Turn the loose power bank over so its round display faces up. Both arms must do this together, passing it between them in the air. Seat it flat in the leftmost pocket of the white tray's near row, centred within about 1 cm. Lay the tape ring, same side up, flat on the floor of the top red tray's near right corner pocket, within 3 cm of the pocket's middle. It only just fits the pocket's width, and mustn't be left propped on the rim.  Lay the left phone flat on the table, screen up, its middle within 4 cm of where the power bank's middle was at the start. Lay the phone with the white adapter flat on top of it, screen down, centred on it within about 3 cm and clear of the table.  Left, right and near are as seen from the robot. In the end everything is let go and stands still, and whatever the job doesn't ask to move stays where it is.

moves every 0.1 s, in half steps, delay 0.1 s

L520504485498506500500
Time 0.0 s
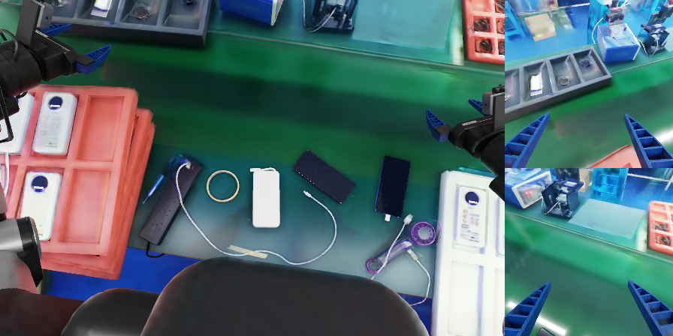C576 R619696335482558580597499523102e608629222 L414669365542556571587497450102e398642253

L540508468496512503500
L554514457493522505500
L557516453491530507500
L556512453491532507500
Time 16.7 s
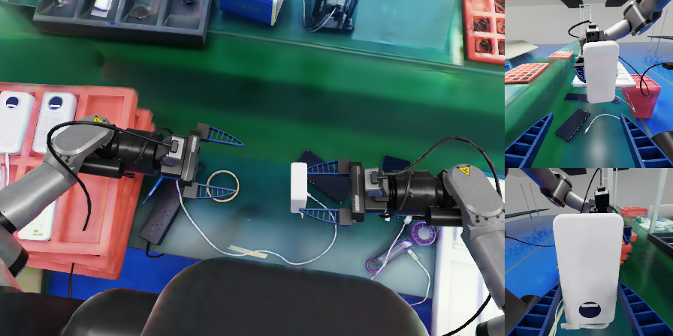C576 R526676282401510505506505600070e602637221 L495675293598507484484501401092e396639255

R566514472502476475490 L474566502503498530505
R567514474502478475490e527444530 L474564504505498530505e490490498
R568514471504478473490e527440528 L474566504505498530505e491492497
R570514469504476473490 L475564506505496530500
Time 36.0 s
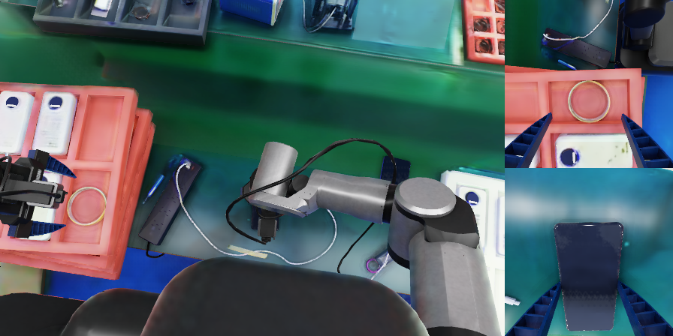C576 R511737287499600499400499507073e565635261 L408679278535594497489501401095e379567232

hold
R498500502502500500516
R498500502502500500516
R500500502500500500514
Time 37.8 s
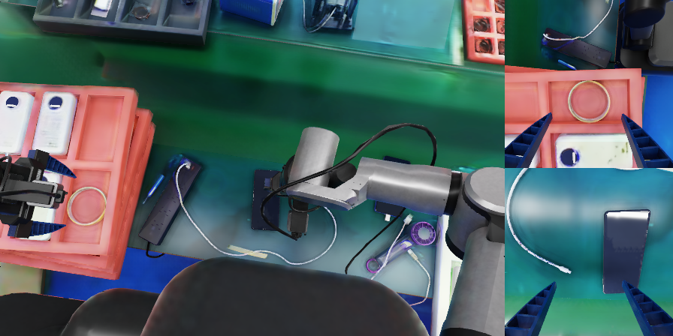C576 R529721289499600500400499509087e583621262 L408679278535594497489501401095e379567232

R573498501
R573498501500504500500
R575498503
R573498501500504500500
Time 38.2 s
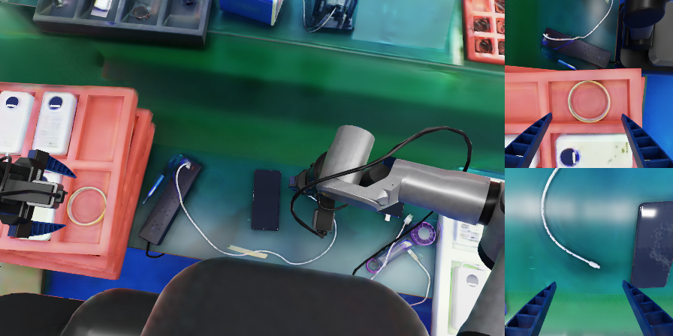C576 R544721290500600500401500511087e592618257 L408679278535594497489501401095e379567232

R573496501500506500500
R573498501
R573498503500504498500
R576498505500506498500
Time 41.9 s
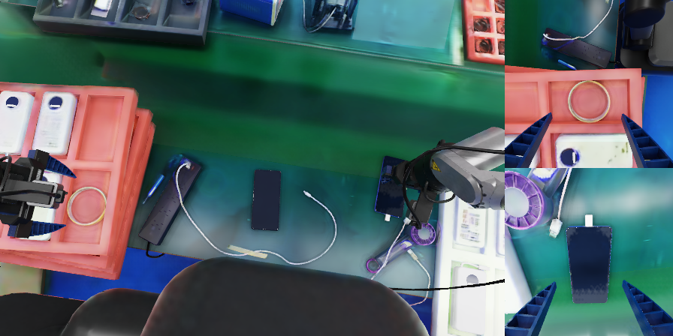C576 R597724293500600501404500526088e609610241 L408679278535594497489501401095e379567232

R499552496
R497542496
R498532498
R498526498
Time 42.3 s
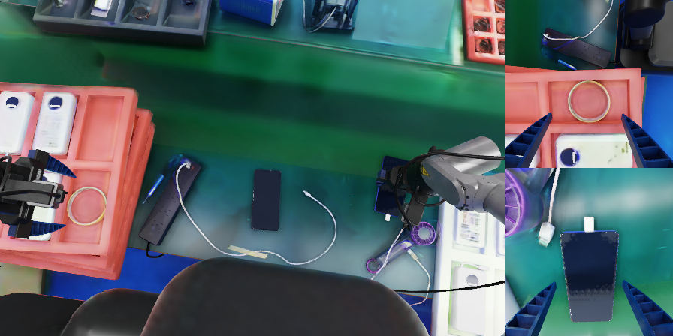C576 R597732293500600501404500527088e606615243 L408679278535594497489501401095e379567232

R498520498 L525498504499500496500
R496516499 L550498509499500492500
R498514498 L569496512500502486500
R498512498 L571496513499504480500
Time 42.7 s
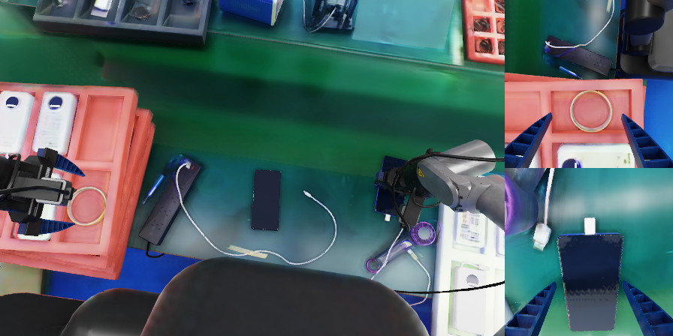C576 R598736293500600501404500527088e604618243 L414679279538592497490501401095e379569234

R496508499 L573496513499502478500
R496504499 L571498513497502478500
R496502499 L571498513496502476500
L571498513496500476500
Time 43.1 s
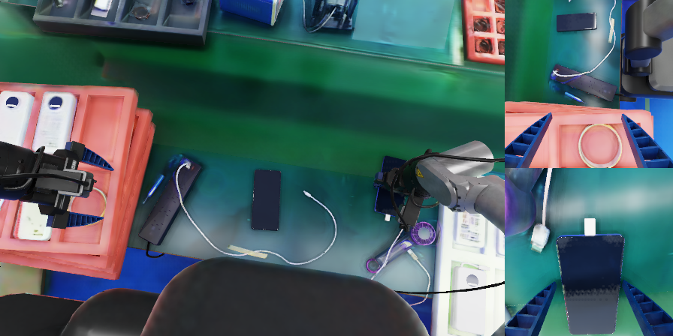C576 R597737293500600501404500527088e604619243 L427678281550586495488501401095e378573238

R498502498500500500460 L571498511497500478500
R498502500500500500460 L571498513497502478500
R498502498500500500460 L571498513497502478495
R498502498500500500460 L571496515499500478495
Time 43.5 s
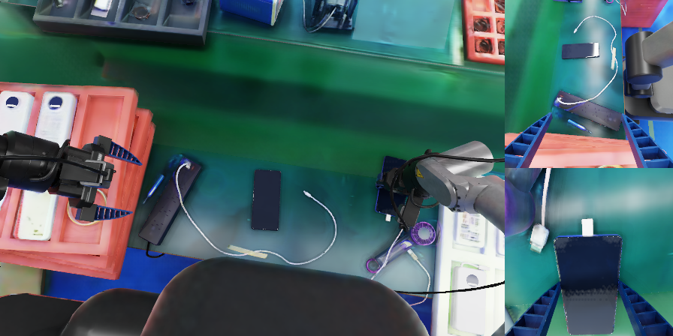C576 R597737293500600501404500527074e604619243 L444677284565575492487501401094e378580245

R498478498500500500460 L571496515498500476500
R496456499500500500460 L571498513496502476500
R490440503498502500490 L571498511495502479500
R483438507496504501490 L571496511497500478500
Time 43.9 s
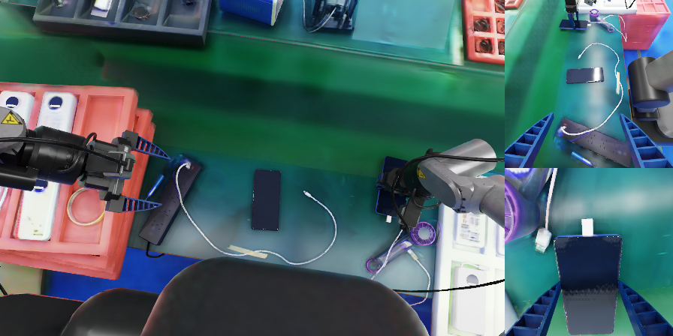C576 R596734292500600500404500527074e605616243 L457676287576565491487501401091e378587251

R467444507488510504490 L571498513497500478500
R458448504483518507490 L571500513497500478500
R451454508479524509490 L569498512496502476500e514564522
R449460508477526512490 L565498512496502476500e515566518
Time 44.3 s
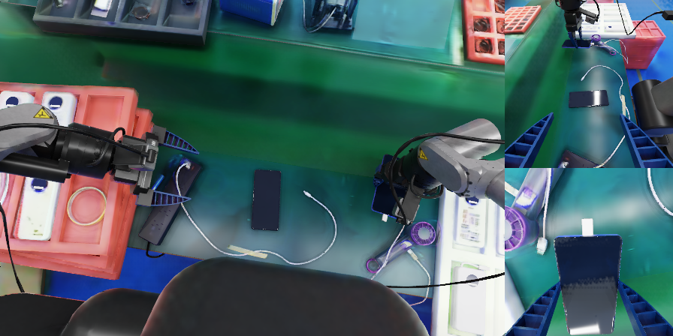C576 R589722291496599489407501537074e605611246 L473675290586550488486501401091e381599258

R449462510477526512490 L554498510497500478500
R449462508477526512490 L548496507495500479500
R447462508480526513490 L537498506494500477500
R446464506480526515490 L531500505496500476500
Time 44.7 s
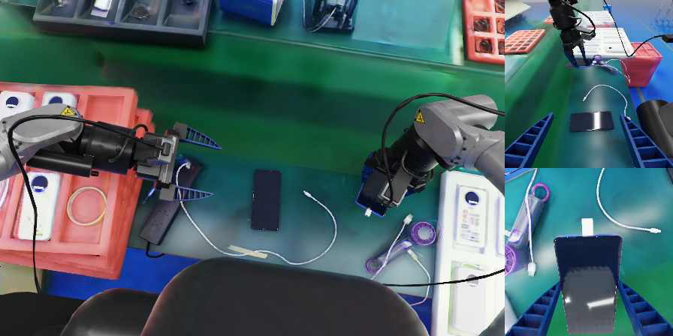C576 R578714290484595473416501554074e599612253 L484674292593535486485501401091e385611261

R448464506480526517490 L523502505495500479500
R448464506480526517490 L519500503495500479500
R448462506481528519490 L515498504497500478500
R446462504481528519490e475498522 L512500502495500479500
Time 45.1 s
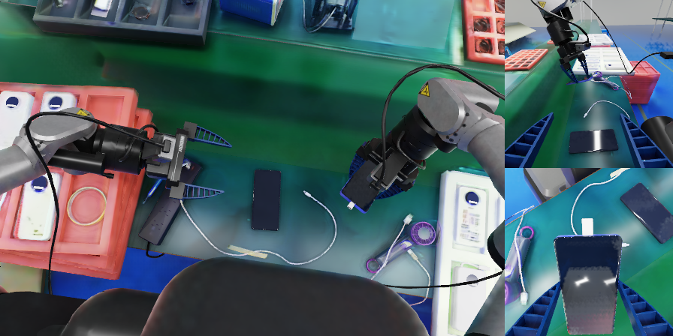C576 R567707290466587464427501569074e594614257 L489674293597519485484501401091e389621262

R448464504483526521490e480496517 L513500504495500479500
R454466501483524519490 L511500504495500479500
R452466501483526521490 L510500502497500482500
R446464502485526523490 L510502502498500488500e519532495
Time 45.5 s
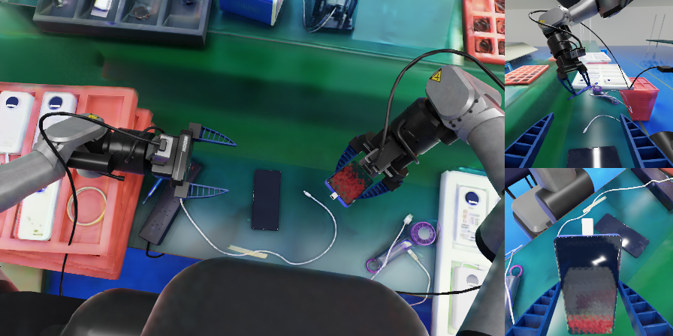C576 R558701290449577461440500580074e590615260 L491673293599505484484500401091e394629262

R449464500485526523490 L507500503
R451464497486526524490
R451464497488526524490
R449464500490526526490
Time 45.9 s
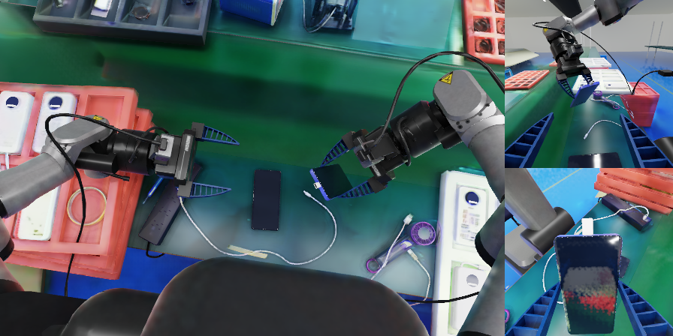C576 R545693290428560466458501591074e592617258 L493673294599500484484501401091e396633262

R449462500492526528490
R449464500492526528490e533500467
R449462498492526528490e533500467
R452466493494524525490
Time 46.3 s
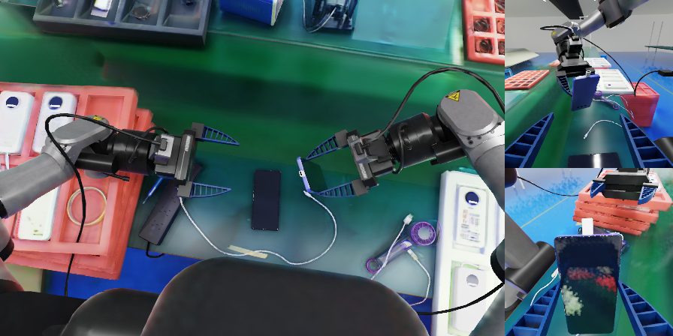C576 R533685291412543479477500597074e598618251 L493674294599500484484500401091e396633262

R450464493496524527490
R449460498496526529490
R449460498496526529490
R453464495498524527490
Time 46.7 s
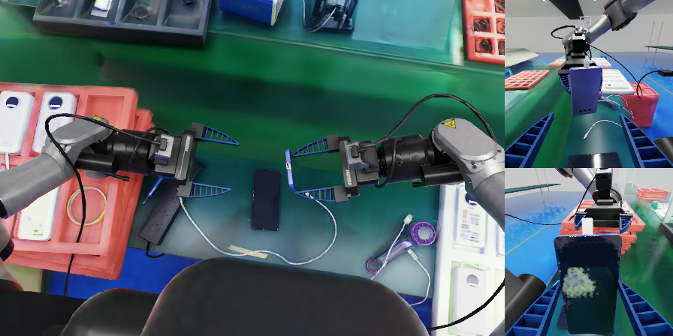C576 R524679291404527493493500600074e603620244 L493674294599500484484500401091e396633262

R471476494501514518490
R477478495500512514490
R474476504502514514490
R473476498502512516490
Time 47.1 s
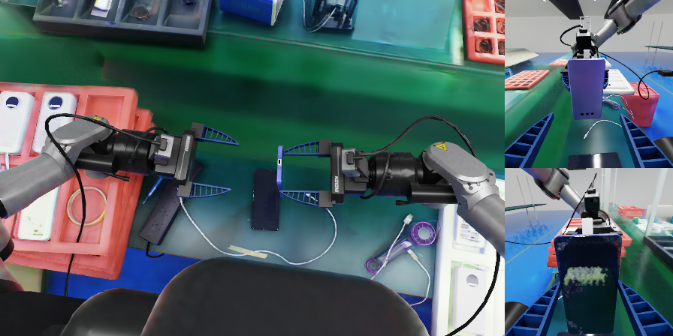C576 R517674291401513506506501600074e605624237 L493674294599500484484500401091e396633262

R480482499502510514490
R486488498499504508490
R488488500499502504490
R486486502501504504490
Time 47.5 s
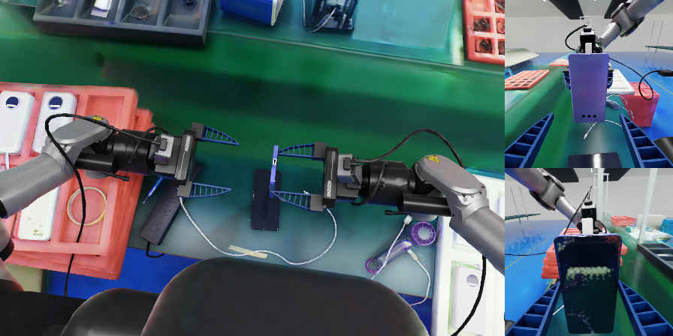C576 R513671291401505513513501599074e605627233 L493674294599500484484500401091e396633262

R486484500501504506490
R488486500501504506490
R488486502
R486486500503502504490
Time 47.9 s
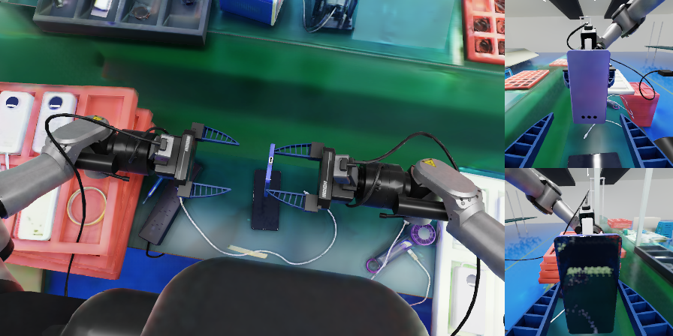C576 R510670291401503516516501599074e605628232 L493674294599500484484500401091e396633262

R492490501
R496494499
R498494500
R498494500
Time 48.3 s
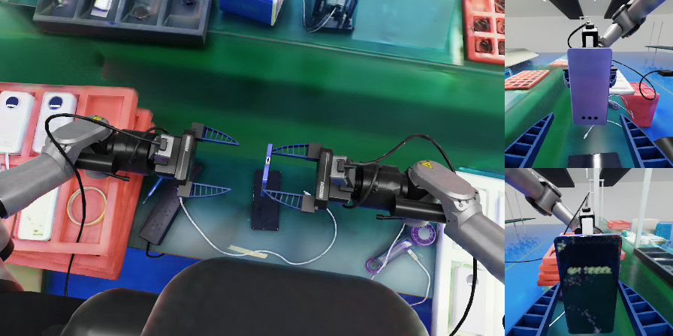C576 R509669291401501516516500599074e605628231 L493674294599500484484500401091e396633262

R498494502
R498494502
R498496500
R498496500
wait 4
L521502495
L541504490504500497500
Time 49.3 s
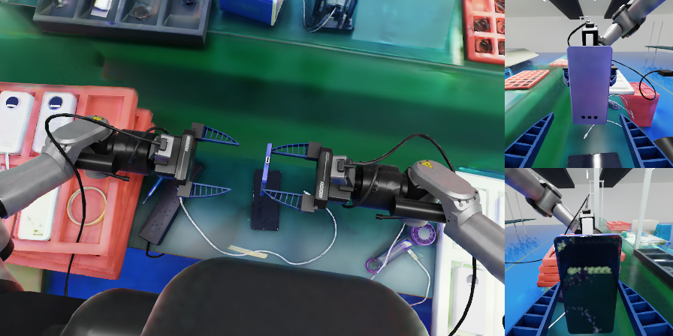C576 R509668291401501516516500599074e605628231 L493674294599500484484500401091e396633262

L549502486505502495500
L543502489505502495500
L525500494
L521500495
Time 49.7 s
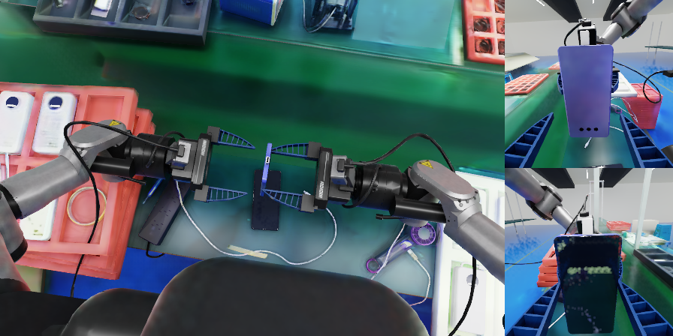C576 R509668291401501516516500599074e605628231 L501674292599498483483504401091e400636262

L523502494
L517498493
L514498496
L516500498
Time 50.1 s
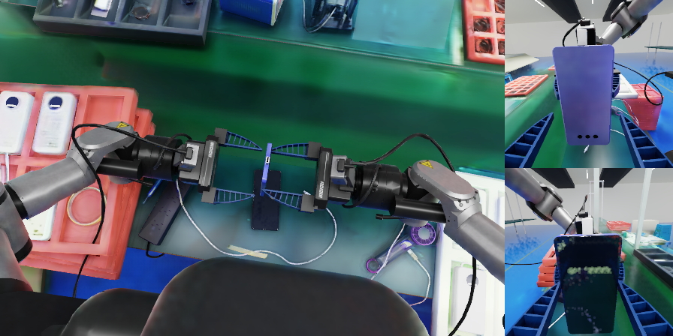C576 R509668291401501516516500599074e605628231 L505674291599497483483504401091e401637262

L514500498
L512500498
L512500498
L514500496
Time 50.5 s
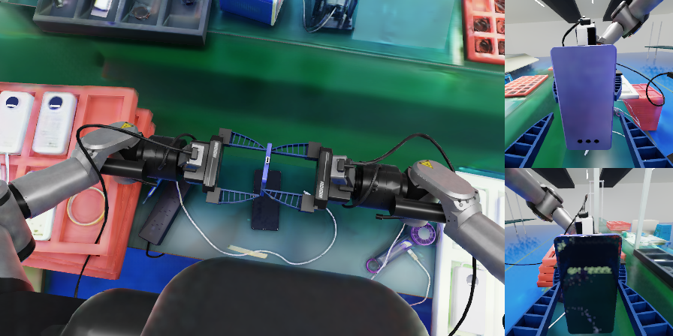C576 R509668291401501516516500599074e605628231 L507674291599497483483504401091e402638263

L514498496
L514498496
L514498498
L510500497502500500460
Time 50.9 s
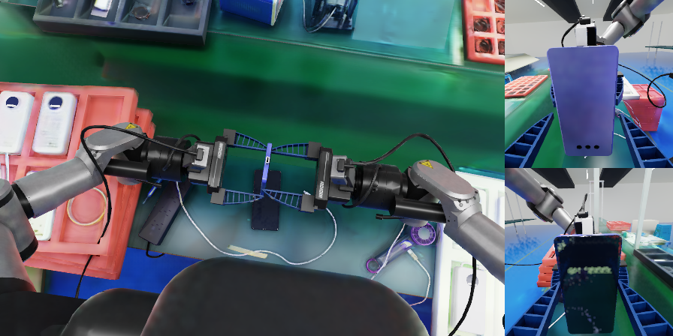C576 R509668291401501516516500599074e605628231 L509674290599497483483504401091e403638263

L504500497502500500460e503508493
L502500500500500500460
L500500500500500500460
L502500500500500500460
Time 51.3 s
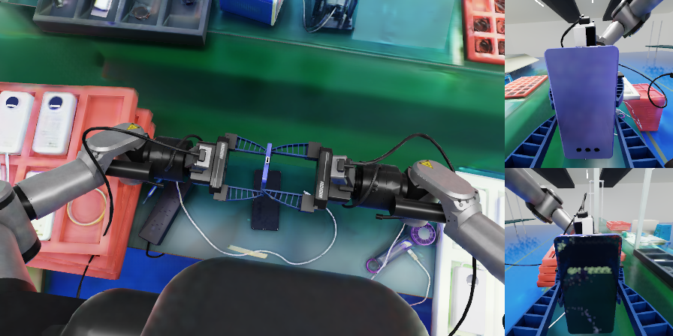C576 R509668291401501516516500599074e605628231 L510674290599498483483505402074e403639262

L502500500500500500460
hold
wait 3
R502500500500500500517
R502500500500500500517
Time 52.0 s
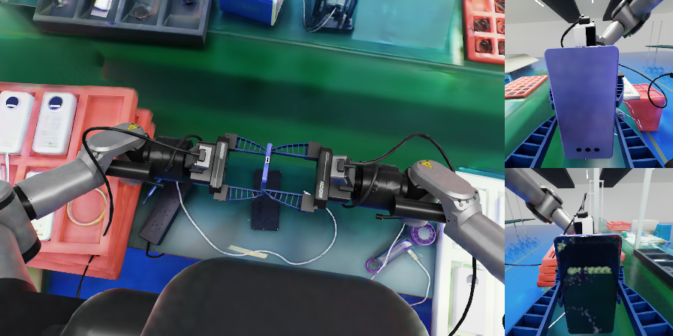C576 R509668291401501516516500599075e605628231 L510674290599498483483505402074e403639262

R500500500500500500514
hold
hold
hold
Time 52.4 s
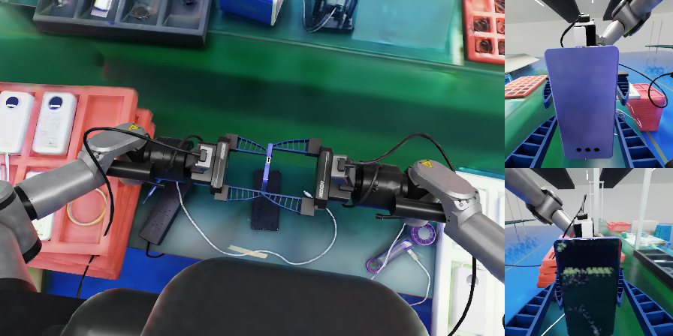C576 R509668291401501516516500599089e606628231 L510674290599498483483505402074e403639263

hold
R526502496 L500512498501506504490
R549502492 L500526498502510510490
R572504495 L504532499505516517490
R574502497 L506530497506524525490
R577502502499506496500 L506528499510526527490
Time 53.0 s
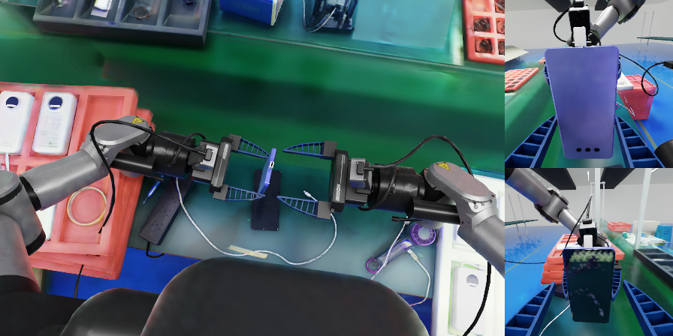C576 R518667289401500515515500599089e608626229 L510680289596508474474504404074e406637267

R578502506499508496500 L504528501512528526490
R578500510499508494500 L504532499512528528490
R575500515499510492500 L506530501514528528490
R571496517499510492500 L504528499516528526490
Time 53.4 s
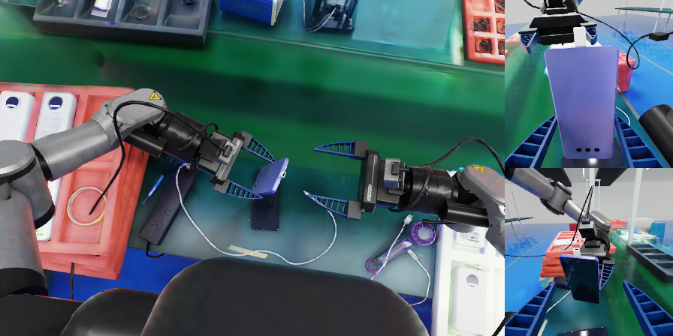C576 R531667289402502519519500598089e610622226 L510686289588526460457503410074e413631276

R569496518499510494500 L504530499516526524490
R559498517499510494500 L504530499516526524490
R551500514497510494500 L504530499518528524490
R540498510497510494500 L504530501520528523490
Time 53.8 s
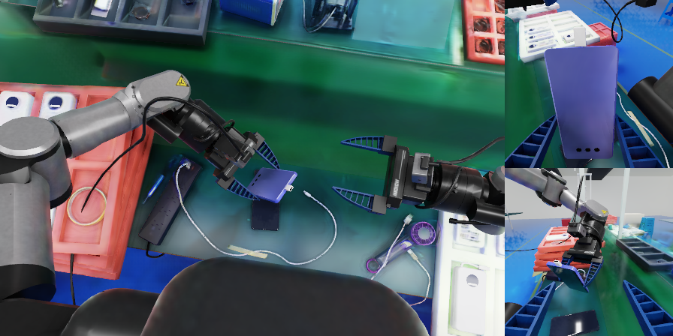C576 R543666293403507525525500597089e613618225 L511693288572546448440503420074e423626283

R536498511499510494500 L504530501522528523490
R528498508499508494500 L504530501523528521490
R523498505499508494500 L504530501523526519490e550488511
R519498503497508494500 L502530500523526519490e548490507
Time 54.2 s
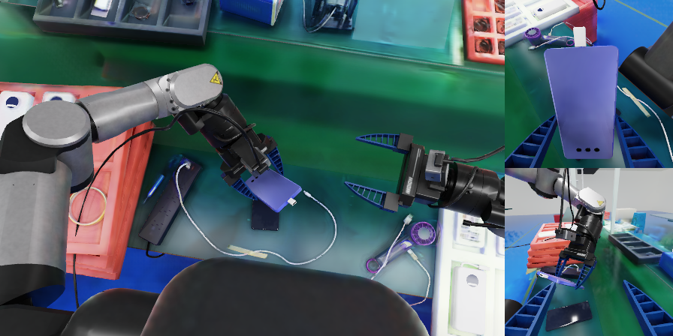C576 R550666295406511531531500595089e614615223 L511699288552564444425503434074e434621288

R517498504497510494500 L504528499523526517490
R515498504497510494500e509488476 L504528501525528516490
R514500500499508494500e507490479 L504532501527528516490
R514498502499506496500 L504530501528528514490
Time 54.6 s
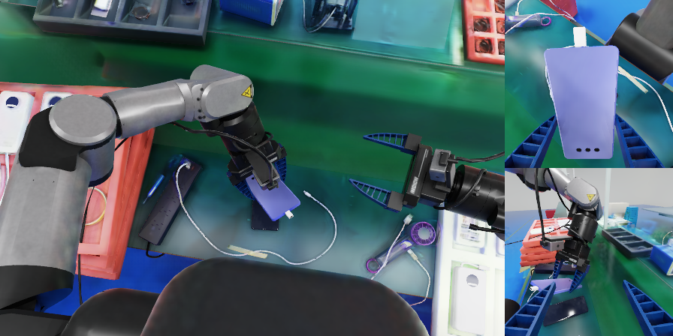C576 R553666296409516537538501593089e616612219 L511707288529581449412501452074e444618289

R514498502 L504530499528528512490
R509498503 L504530501528528510490
R507500503 L504530501528528510490
R504500501 L502530502528528508490
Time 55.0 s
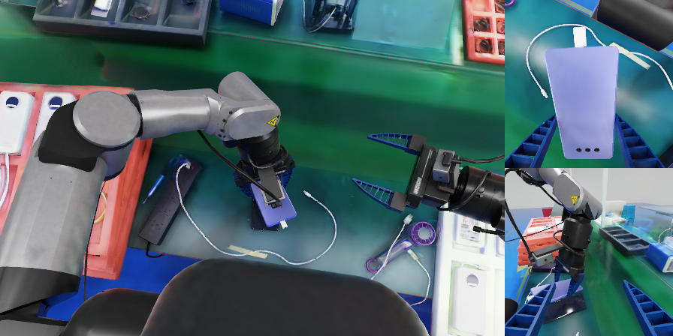C576 R555666296409517539539500592089e617611218 L511713288513592462404501471074e451615290

L502530500529528508490
L500532500529528506490
L502530500529528504490e514506496
L500530502529526502490e507516495
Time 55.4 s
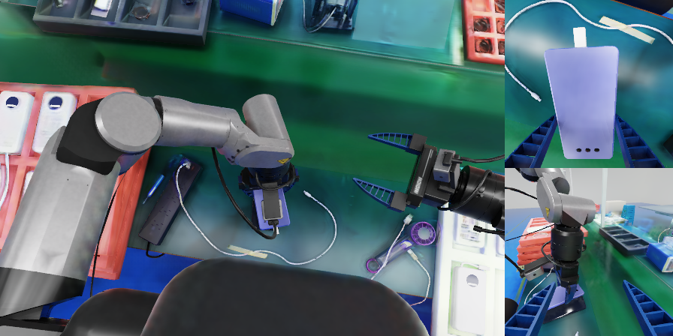C576 R555666296409517539539500592089e617610218 L511720289502598482401500490074e457613289

L505530495526526500490
L503532495520520499490
L502530498512514500490
L500530500506506501490e490544487
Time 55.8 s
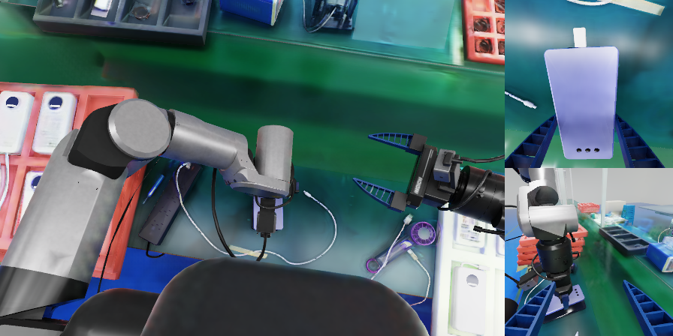C576 R555666296409517539540500592089e617610218 L511725289500600497400500504074e459615288

L502532498e485554484
L503532493
L504528497
L504522499
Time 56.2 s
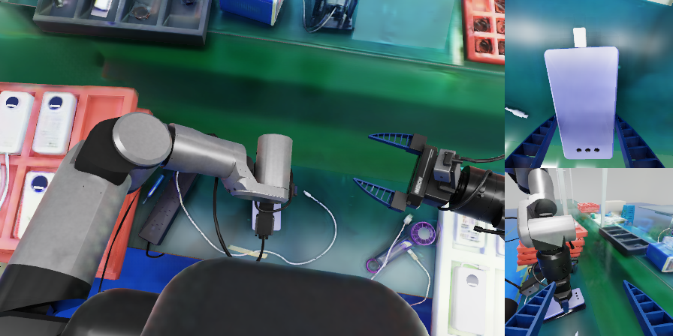C576 R555666296409517539540500592089e617610218 L511731289499600500400499507074e458623286

L500520500e494528489
L500514502e490528489
L504512497
L504506499
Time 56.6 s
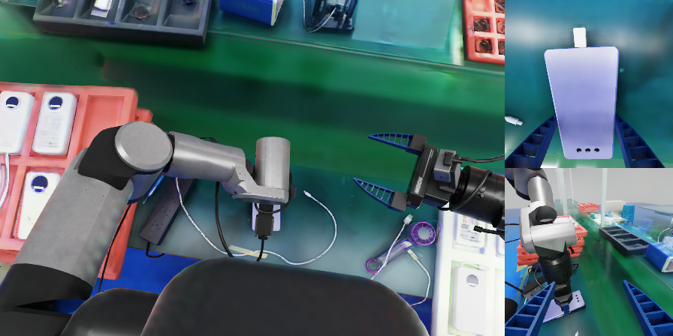C576 R555666296409517539540500592089e617610218 L511735289499600500400499507074e458628283

hold
L502500500500502498515
L502500500500502498515
L502500500500500500513
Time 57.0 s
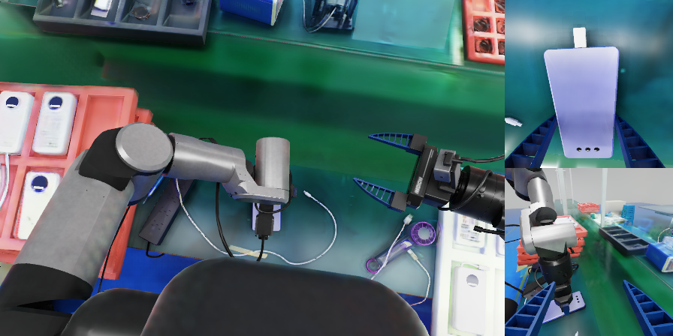C576 R555666296409517539540500592089e617610218 L511736289500600500400500507075e458628283

hold
hold
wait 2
L500474500
L500448500
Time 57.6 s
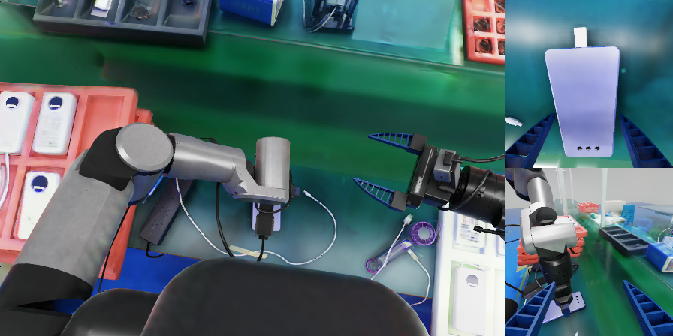C576 R555666296409517539540500592089e617610218 L511735289500600500400500507088e457627284

L495432509
L490428512
L488428512
L493456507e475482510
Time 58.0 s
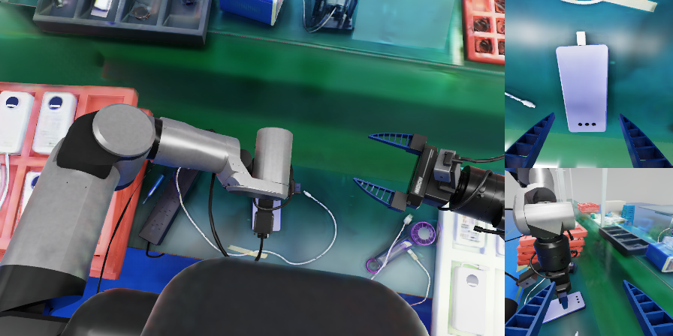C576 R555666296409517539540500592089e617610218 L510722289499600499400500507088e453620288

L489464508e475488508
L483464507
L484462513
L487468510
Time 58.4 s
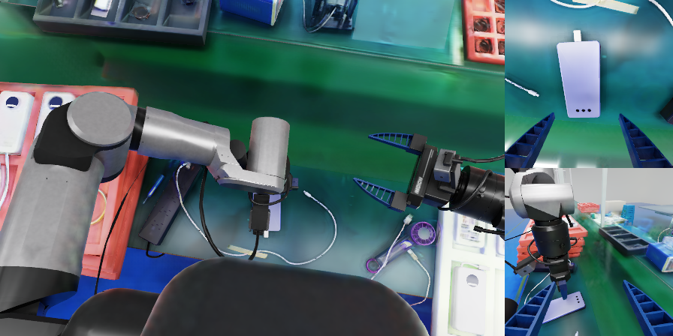C576 R555666296409517539540500592089e617610218 L508715290500600499400500507088e449617290

L491474507
L495484505
L495486505
L492486503
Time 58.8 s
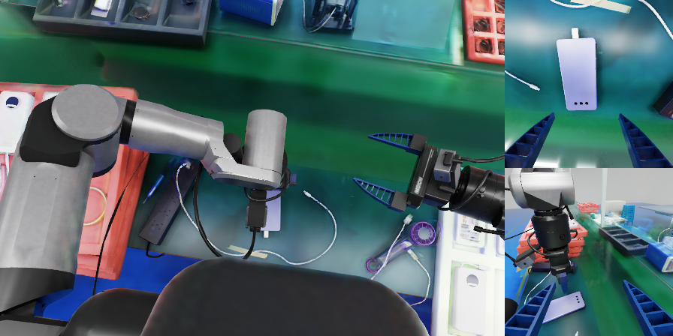C576 R555666296409517539540500592089e617610218 L506710292500600500400500507088e447613291

L493486505
L493486505
L493484505
L495488505
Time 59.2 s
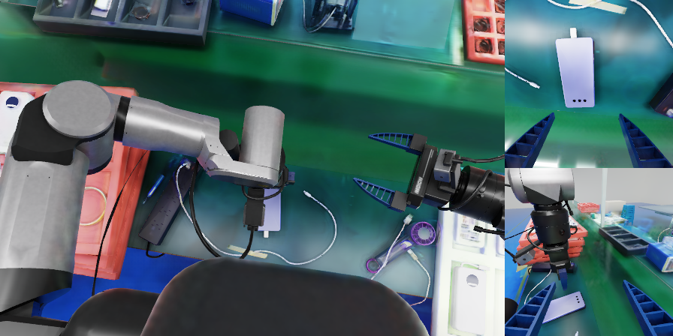C576 R555666296409517539540500592089e617610218 L505708292500600500400500507088e445612291

L496494503
L496498503e500488502
L498498502e500488502
L496498503
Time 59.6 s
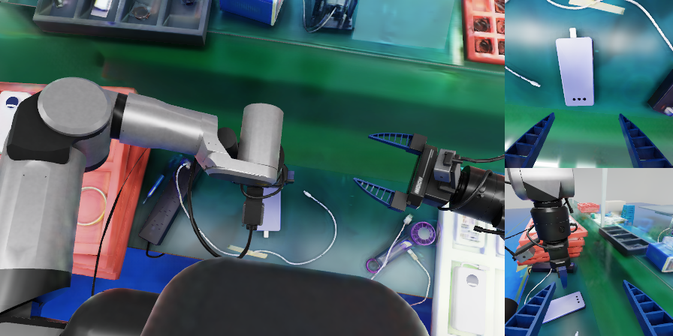C576 R555666296409517539540500592089e617610218 L505706292500600500400500507088e445610291

hold
hold
hold
hold
